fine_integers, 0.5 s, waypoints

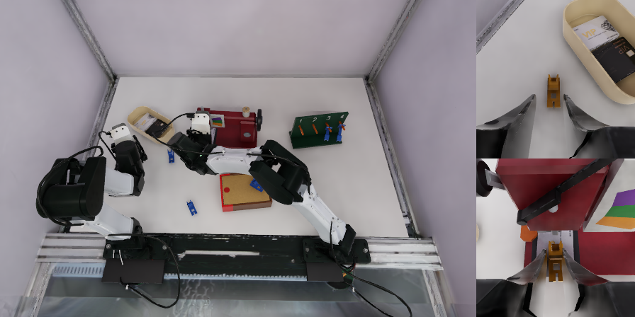R 383 119 74, 94 -5 -34, -5 -100 0, 14. L 334 386 54, 82 44 -35, 47 -88 -1, 31. Camera -147 -22 874, 48 2 -88, 2 -100 -1
38290,11896,7364,25502,-635,17815,1410,33390,38594,5351,-23074,-5648,-15887,3089

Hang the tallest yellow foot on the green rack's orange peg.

31815,-4995,12508,24478,-8036,19231,0,33383,38596,5347,-23085,-5647,-15866,3132
